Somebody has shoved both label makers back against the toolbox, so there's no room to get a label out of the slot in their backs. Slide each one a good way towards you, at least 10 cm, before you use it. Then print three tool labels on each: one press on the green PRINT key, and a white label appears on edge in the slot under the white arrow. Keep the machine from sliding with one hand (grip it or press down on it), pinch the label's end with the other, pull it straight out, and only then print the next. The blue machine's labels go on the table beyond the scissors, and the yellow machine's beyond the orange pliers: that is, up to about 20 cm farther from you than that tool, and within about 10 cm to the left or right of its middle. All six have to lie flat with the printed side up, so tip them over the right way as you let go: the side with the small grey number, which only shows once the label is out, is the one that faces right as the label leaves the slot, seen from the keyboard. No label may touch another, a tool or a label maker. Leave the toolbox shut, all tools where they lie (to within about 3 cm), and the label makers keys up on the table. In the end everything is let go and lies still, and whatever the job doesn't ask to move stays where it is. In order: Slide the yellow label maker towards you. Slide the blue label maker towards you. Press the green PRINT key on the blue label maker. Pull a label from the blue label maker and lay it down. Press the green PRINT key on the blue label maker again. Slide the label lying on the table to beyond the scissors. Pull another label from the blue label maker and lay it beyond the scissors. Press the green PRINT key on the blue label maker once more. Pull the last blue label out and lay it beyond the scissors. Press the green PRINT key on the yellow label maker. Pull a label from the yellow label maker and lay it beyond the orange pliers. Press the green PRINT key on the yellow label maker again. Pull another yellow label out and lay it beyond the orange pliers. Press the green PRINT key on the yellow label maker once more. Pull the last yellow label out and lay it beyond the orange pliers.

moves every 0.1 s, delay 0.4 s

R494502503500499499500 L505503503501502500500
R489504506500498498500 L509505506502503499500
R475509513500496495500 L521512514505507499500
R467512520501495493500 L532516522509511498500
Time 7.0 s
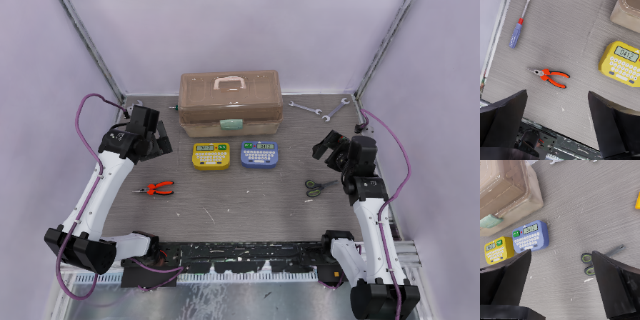C559 R573686369496551586589542480090 L426681368471576558592505540091

R456515530503494490500 L546521532513516497500
R451515537505495489500 L553522540517518496500
R447514542507496488500 L559521547520520494500
R445511544508496488500 L563520552521521493500
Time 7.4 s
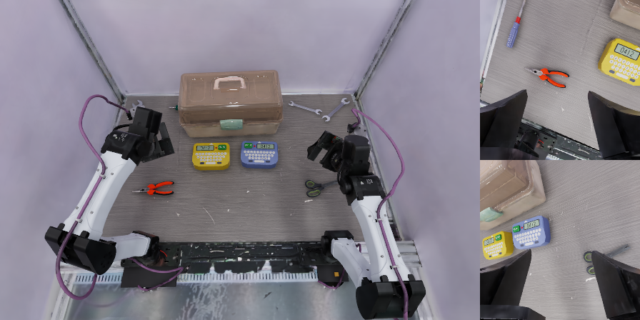C559 R567688370492553585591539485090 L428684368472576558593505537091

R445506546510496489500 L565519554522522493500
R444499549512495489500 L566517554523522493500
R446494551513495491500 L561516552522521493500
R449495550513494492500 L556514550522519492500
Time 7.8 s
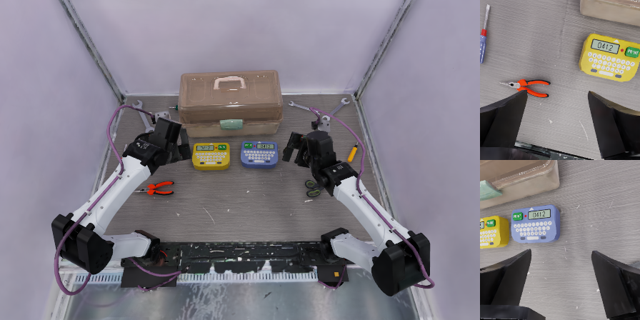C559 R549699377487558580597526497090 L442695375485572568598501520091

R462501545512496494500 L544513546519514493500
R473507541510498496500 L534512541517511493500
R485508534509499498500 L524509534514508494500
R491505531509501500500 L516506528512505495500
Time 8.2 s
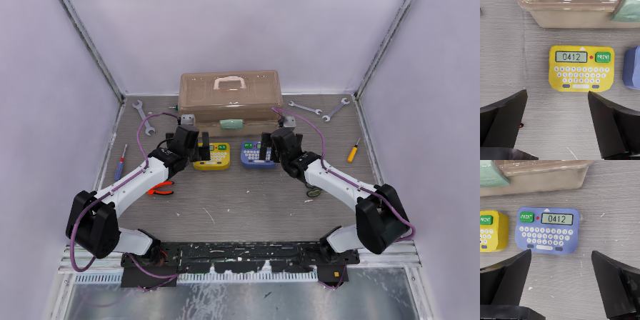C559 R531708387487560579599513507090 L458707387502564577600497500091

R495498526509501502500 L511501522510503496500
R495493522509501503500 L507498519509502497500
R498491518507501502500 L504494514507501497500
R500490514506501502500 L503493511506501498500
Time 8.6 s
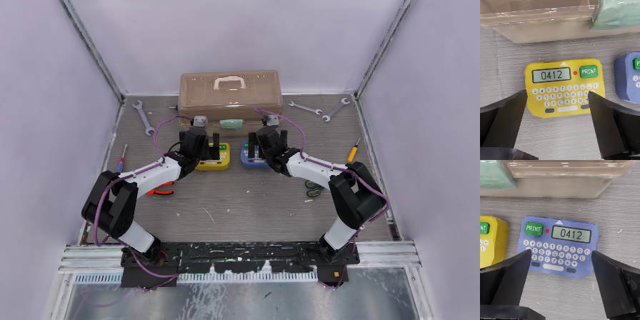C559 R523717395487559580599506512090 L467717396512558581599494490091

R501491511505501501500 L502493508505501498500
R501492510504501501500 L502493507505501498500
R501493509504501501500 L502494507504501498500
R502494508503501501500 L501494506504501499500
